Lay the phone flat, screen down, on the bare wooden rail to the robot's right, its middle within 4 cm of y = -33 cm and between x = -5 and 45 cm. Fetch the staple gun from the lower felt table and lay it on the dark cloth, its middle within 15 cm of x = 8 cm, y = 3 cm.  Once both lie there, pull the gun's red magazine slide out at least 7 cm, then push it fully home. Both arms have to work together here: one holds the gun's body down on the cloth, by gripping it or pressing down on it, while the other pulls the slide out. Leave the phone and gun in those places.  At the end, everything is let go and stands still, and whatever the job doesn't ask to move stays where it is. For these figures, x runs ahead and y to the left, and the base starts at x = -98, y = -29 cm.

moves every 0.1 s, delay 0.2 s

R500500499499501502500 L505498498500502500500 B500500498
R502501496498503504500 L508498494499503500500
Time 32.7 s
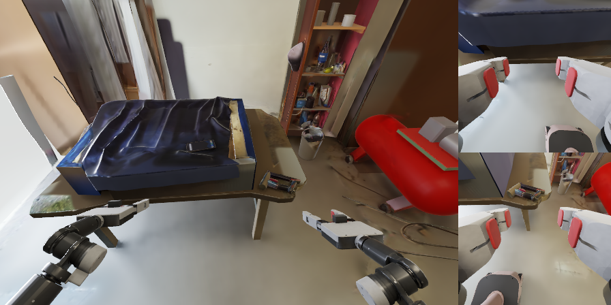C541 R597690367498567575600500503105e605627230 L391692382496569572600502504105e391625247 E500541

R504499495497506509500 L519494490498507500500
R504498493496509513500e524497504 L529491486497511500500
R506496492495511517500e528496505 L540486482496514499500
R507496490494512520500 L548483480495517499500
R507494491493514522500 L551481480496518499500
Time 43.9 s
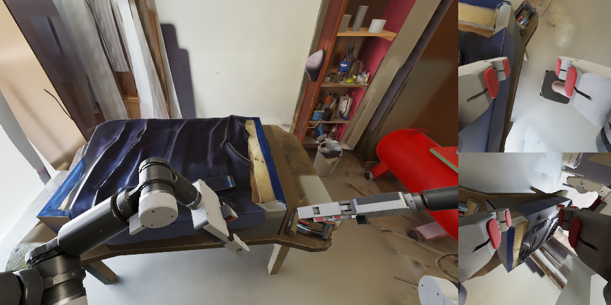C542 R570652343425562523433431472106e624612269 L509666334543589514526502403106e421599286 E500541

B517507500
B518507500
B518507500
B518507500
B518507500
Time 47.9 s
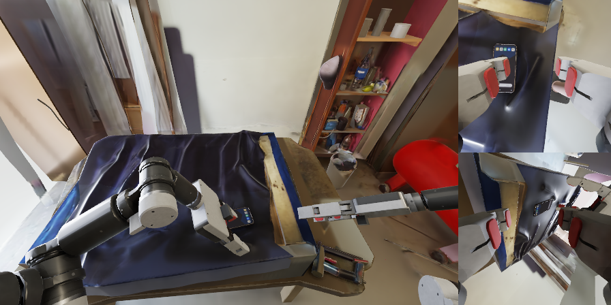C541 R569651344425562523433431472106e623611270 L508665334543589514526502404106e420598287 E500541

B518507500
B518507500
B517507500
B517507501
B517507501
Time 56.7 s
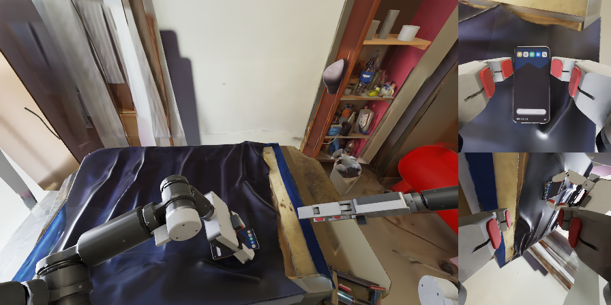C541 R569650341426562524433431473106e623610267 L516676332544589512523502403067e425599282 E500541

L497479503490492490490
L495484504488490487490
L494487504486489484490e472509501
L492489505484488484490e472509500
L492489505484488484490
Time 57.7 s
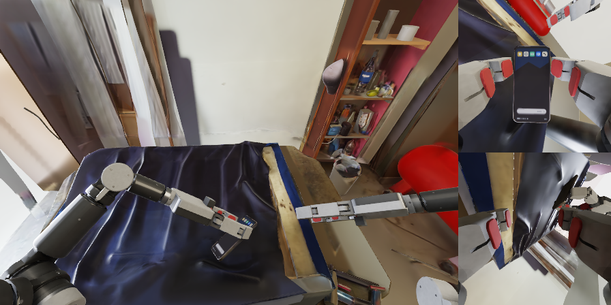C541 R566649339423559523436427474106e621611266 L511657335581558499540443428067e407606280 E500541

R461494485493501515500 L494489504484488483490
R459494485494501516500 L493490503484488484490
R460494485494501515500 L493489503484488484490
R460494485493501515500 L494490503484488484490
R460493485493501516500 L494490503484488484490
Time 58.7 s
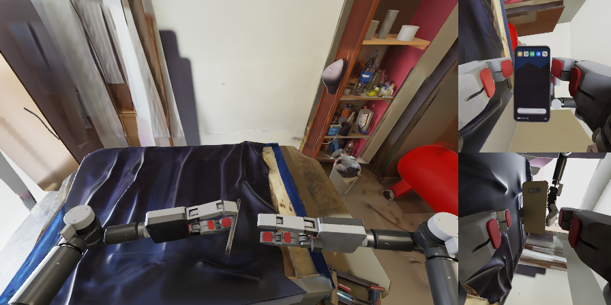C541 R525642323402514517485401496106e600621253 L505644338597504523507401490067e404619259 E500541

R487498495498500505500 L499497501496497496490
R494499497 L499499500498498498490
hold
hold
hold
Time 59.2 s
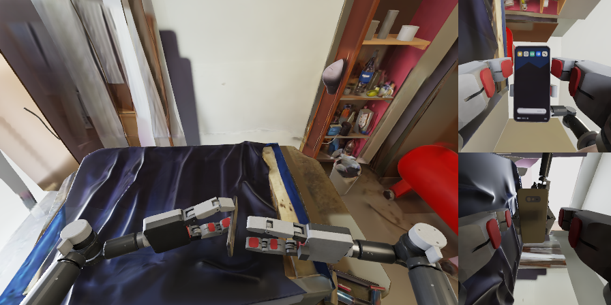C541 R516641320401504516497400502106e595622251 L504642338595497530497400499067e406621254 E500541

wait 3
R497500501
R493501502500498499500
R487502503501496498500
R482502505501494497500
R482501504500495498500
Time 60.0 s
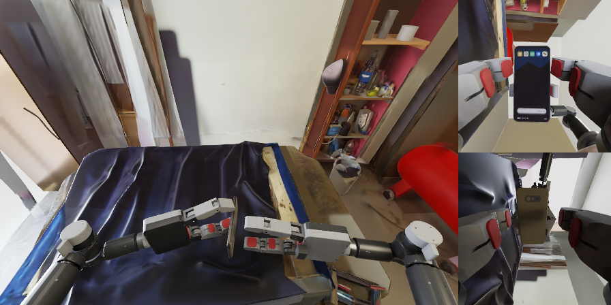C541 R514642321401504515496400501106e595621252 L504643338595498530497400500067e406621253 E500541

R484501503501497499500
R487501501
R489501501
R492501501
R495500500
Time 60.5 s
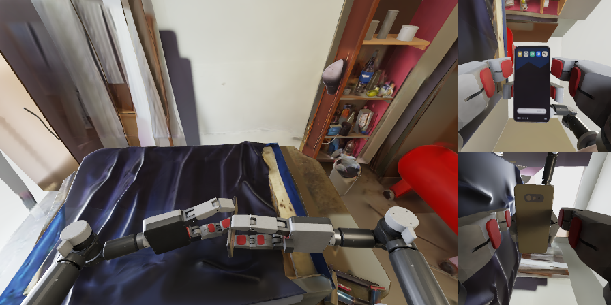C541 R506642322401507508493400500106e593619258 L504643338595497530497400500067e406621253 E500541

R498500500499500500460
R500500500499500500460
R500500500500500500460
R500501500501500500460
R500501500501500500460
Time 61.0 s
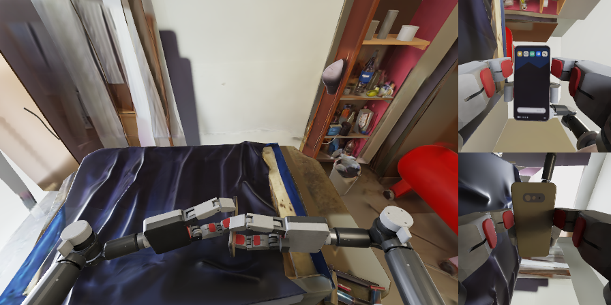C541 R503642322401507508493400501070e592619258 L504642338595497530497400500068e407621253 E500541

R500500500501500500460
hold
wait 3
L500500500499500500540
L500500500499500500540
L500500500500500500540
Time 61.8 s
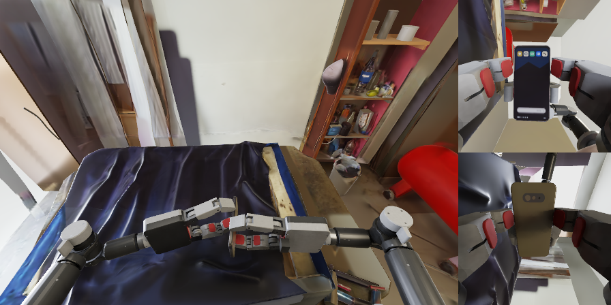C541 R503642322401507508493400501070e592619258 L504642338595497530497400499067e407621253 E500541

L500500500502500500509
L500500500501500500508
hold
hold
hold
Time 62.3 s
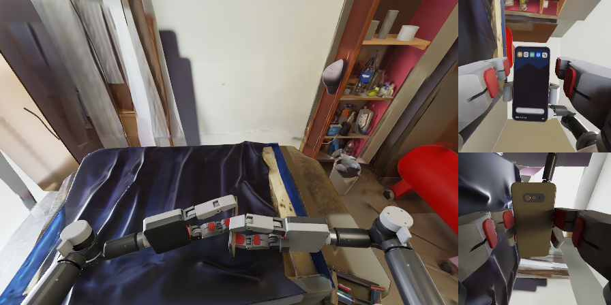C541 R503642322401507508493400499070e592619258 L504642339595497530497400500106e406621253 E500541

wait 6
R503500500 L498501499
R505500500 L495501498
R511501500500500498490 L488501498500501501500
R517502501500500496490 L483502497500501502500
R523505504500500490490 L478504498502502506500
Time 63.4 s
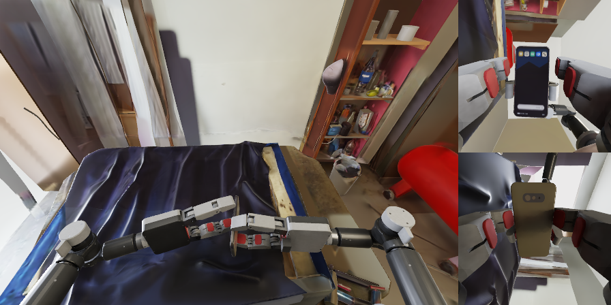C541 R505642323401507509493400500070e593619258 L502642338595497530497400500106e405621253 E500541

R528508507500499486490 L473505499503503509500
R530510510500499481490 L470508503504505513500
R532513513500499477490 L470510505505506517500
R532512514501499476490 L470509507506506519500
R532513514500499475490 L470510507507507519500
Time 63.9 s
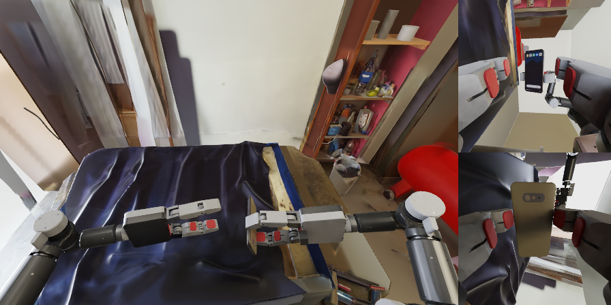C541 R520647326406533507467406501070e598617262 L489645338596512524513401495106e396620256 E500541

R532513514501499476490 L470510508507508520500
R532513514501499476490 L470509508506507520500
R531513514500498475490 L470509508506507520500
R531513514500498475490 L470510508506507520500
R531513515500499476490 L470509509507507520500
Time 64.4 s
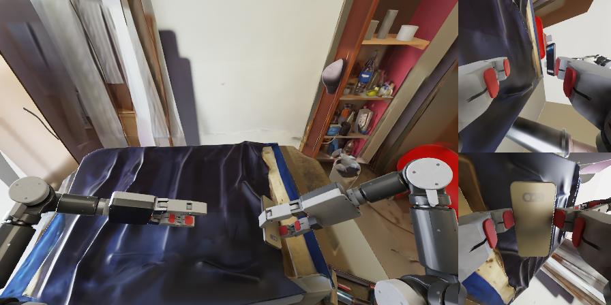C541 R537655333431572505428431500070e600609276 L473650341588545514547414480106e385612267 E500541

R531513514500499476490 L471509508507508519500
R531513513500498475490 L471509508506508519500
R531514513500498476490 L470510508506507520500
R528515512500499479490 L471509508507507520500
R524517511500499481490e482485509 L471509507506507520500
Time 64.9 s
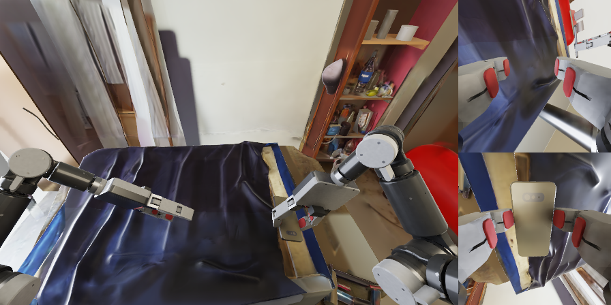C541 R555663340472596503404472499070e597597288 L456656345567574509571440463106e380601279 E500541

R517521507499499486490e484493504 L471510507506507520500
R509523504499499491490 L471510507506508520500
R506523502500500496490 L473509507506508519500
R502522500 L473509507506507518500
R501518499 L478508505505505515500
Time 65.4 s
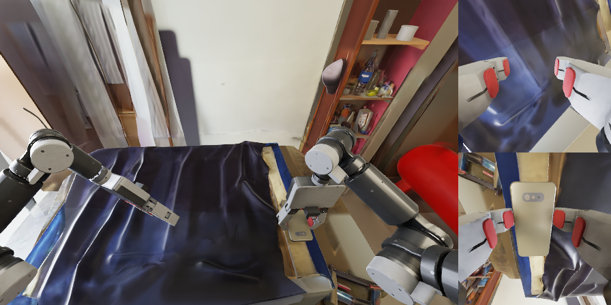C541 R565673344499600502400499498070e591592292 L439662349536593512581476447106e381593287 E500541

R501514499 L483506504504504512500
R500509499 L488505503502504508500
R500506499 L493503502501502505500
R500504501 L497501501
R501503500
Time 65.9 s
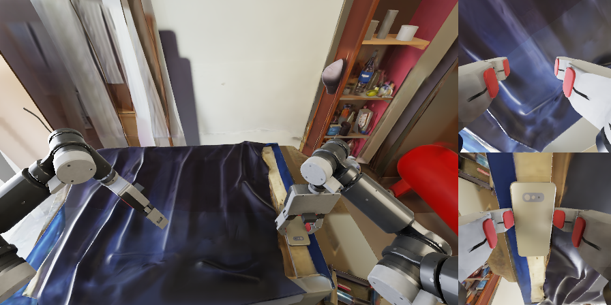C541 R565681344499600502400499498070e591595290 L430666351515598516579498439106e383591289 E500541

hold
hold
hold
hold
R500500500500500499540
R500499500500500499540
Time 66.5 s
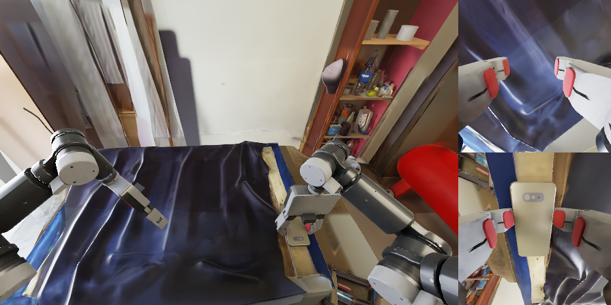C541 R565682344499600502400499498070e592595290 L429666351514598517579499439106e384591289 E500541

R500497500500500500540
R500496500
R499495501
R499494500500500500505
R501488499
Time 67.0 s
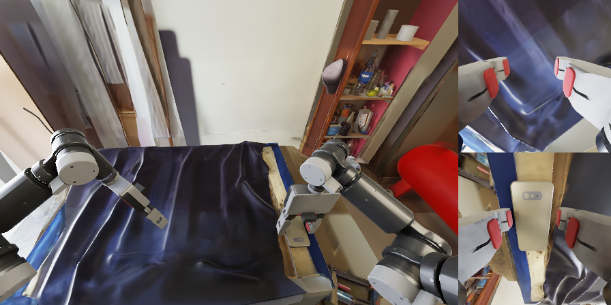C541 R565681345499600503400499497102e592595290 L429666351514598517579499439106e384591289 E500541

R503484499500498500500
R511484495500494500500
R519484490500490500500
R529490486501485500500
R537496481501481499500
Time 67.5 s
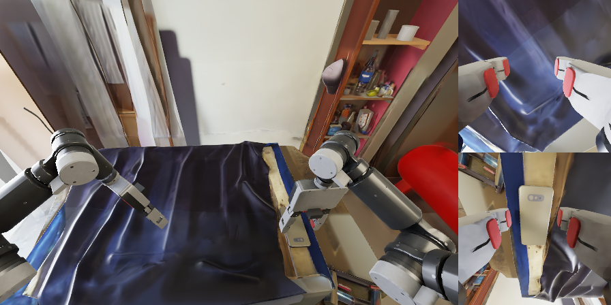C541 R568673343498600503400499490106e595595290 L429666351514598517579499439106e384591289 E500541

R544500476500478499500
R548501475500476500500
R549503474500476500500e535515478
R549502474501477499500e533513476
R547503474500477500500
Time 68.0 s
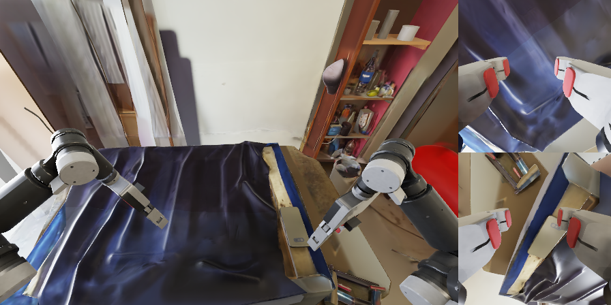C541 R590671331497600503413499450106e613602283 L429666351514598517579499439106e384591289 E500541

R548503474500476500500
R549504473500477499500
R548505474500478499500
R542511476501482501500e526503464
R535518477502485503500e518507461
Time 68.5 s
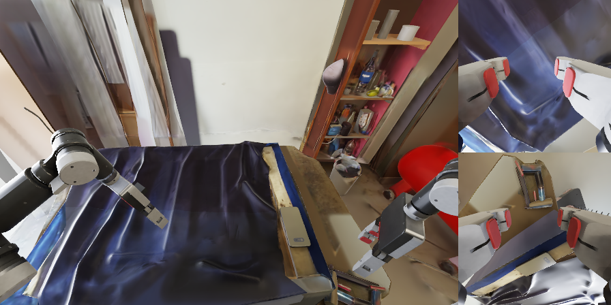C541 R616673317496600502446499416106e633605267 L429666351514598517579499439106e384591290 E500541

R526529478502491505500
R521537480502495507500
R515543480502498508500
R511547482502501509500
R509549482502501509500
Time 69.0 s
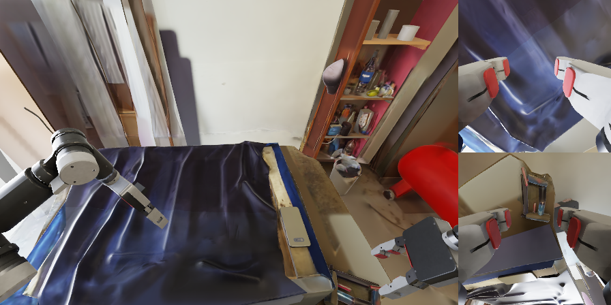C541 R631687307486599506466501406106e642608246 L429666351514598517579499439106e384591290 E500541

R509549482502501509500
R508548482502501510500
R508546483502502510500
R506538486501502508500
R505531488501501506500
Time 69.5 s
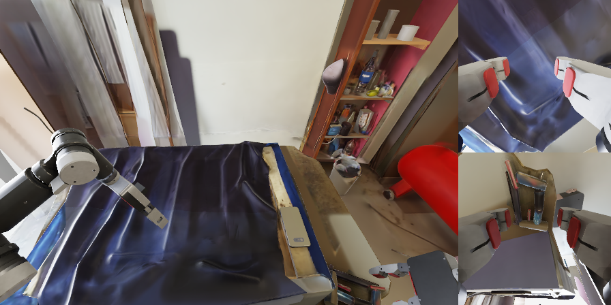C541 R636712299468594512467501406106e641610234 L429666351514598517579499439106e384591290 E500541

R503521493501500504500
R501513495500501503500
R500506497
R499502498
R498501499
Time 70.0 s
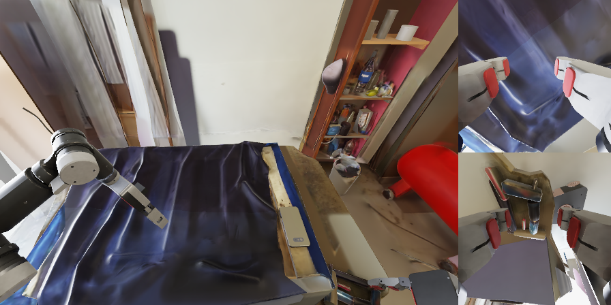C541 R638725294461591514465500406106e642609238 L429666351514598517579499439106e384591290 E500541

R498501499
R499501499
hold
hold
hold
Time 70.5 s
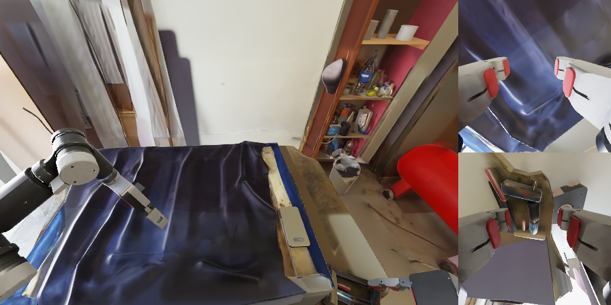C541 R639725294460591514465500406106e642609238 L429666351514598517579499439106e384591290 E500541

R498502500500500500494
R498504500500500500494
R497507501499500500484
R496509502500500500485
R496510502500500500483
R495511501500499501483
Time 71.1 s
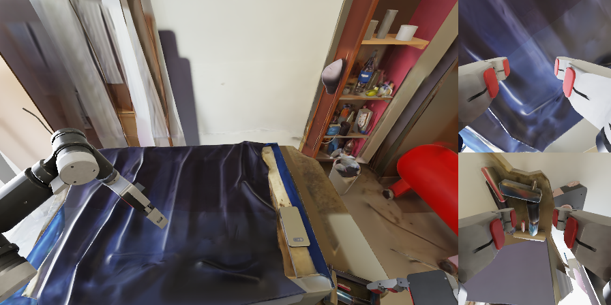C541 R638727295461591514465499406085e641609239 L429666351514598517579499439106e384591290 E500541

R495511502500499501490
R495511502500500500492
R493511503
R493512502
R494511502
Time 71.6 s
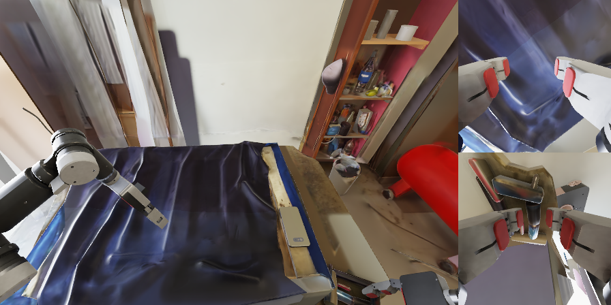C541 R635733296460591514466499406057e640609244 L429666351514598517579499439106e384591290 E500541

R494510502
R495507502
R496505502
R499502501
hold
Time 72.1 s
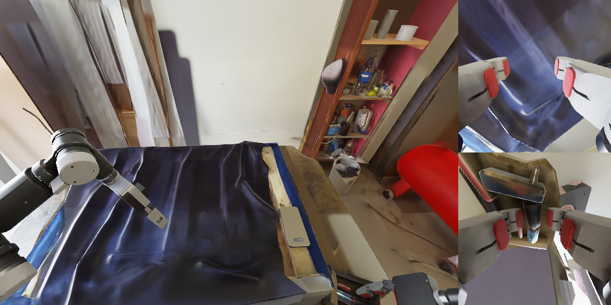C541 R632738297460591514466499406058e639610247 L429666351514598517579499439106e384591290 E500541

hold
hold
R500501500
R500502500
R499503500
R500503500
